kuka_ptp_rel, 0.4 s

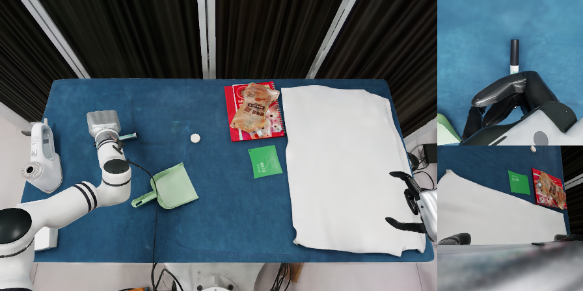R joints 5 -59 1 -90 -93 86 13, 329 -402 203, 39 63 -68, 85 4 53, 100, tips -30 73 137, -36 156 139, -42 82 97, -58 80 89, -63 82 58. L joints -60 -96 -31 -58 -13 56 88, 546 317 46, 1 -2 -100, 97 26 0, 40, tips 8 90 124, 23 122 145, 29 81 92, 42 78 76, 60 72 74. Camera 190 -3 854, 38 0 -93, 1 -100 0

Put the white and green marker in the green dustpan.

L: PTP_REL {A1 -0.76, A2 -1.46, A3 0.27, A4 3.26, A5 -0.15, A6 -1.29, A7 0.62}
L: GRIP(46.5)
